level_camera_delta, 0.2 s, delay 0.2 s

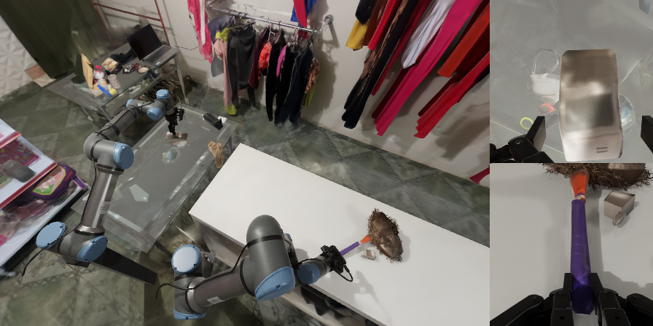R 463 1138 254, 71 60 36, 45 0 -89, 20. L -499 1130 1106, 0 100 0, 2 0 -100, 88. Camera 1163, 0 81 58, 100 0 0

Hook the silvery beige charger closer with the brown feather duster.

R501504504500500499480 L500500500
